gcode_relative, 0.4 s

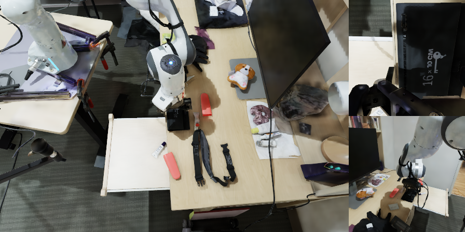R 562 -153 22, 4 1 -100, 97 24 4, 87. Camera 638 -613 919, -8 44 -89, 98 18 0

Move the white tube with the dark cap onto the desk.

G91 G1 X-11.7 Y-24.0 Z28.0 A-2.4 B-2.6 C12.6 S76.5
